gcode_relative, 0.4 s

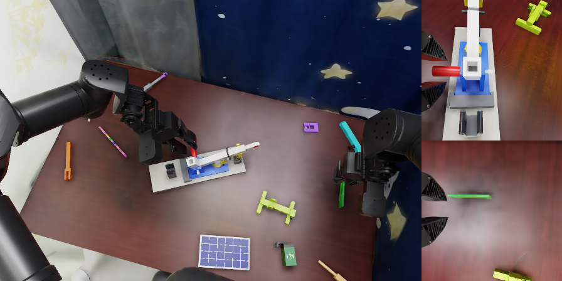R 459 -280 86, 2 -1 -100, -10 100 -1, 21. L 444 158 74, 0 -54 -84, -40 77 -49, 28. Camera 148 14 969, 35 9 -93, 26 -97 0

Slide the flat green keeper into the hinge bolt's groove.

T1 G91 G1 X-1.5 Y-20.6 Z-15.5 A-0.7 B7.7 C-1.8 S21.0
T2 G91 G1 X0.0 Y0.0 Z0.0 A0.0 B0.0 C0.0 S28.6
